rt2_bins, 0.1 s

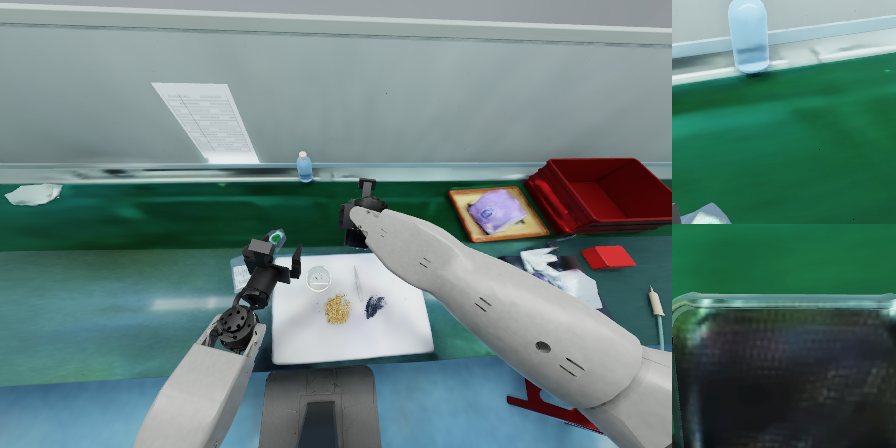R 636 -136 100, 48 -9 -87, -15 -99 2, 81. L 545 81 133, 93 -24 -29, -25 -97 -1, 89. Base. Camera 344 -34 609, 47 -5 -88, -3 -100 4

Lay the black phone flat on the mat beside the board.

0 133 142 129 128 133 125 70 128 128 128 128 128 128 2 128 128 128
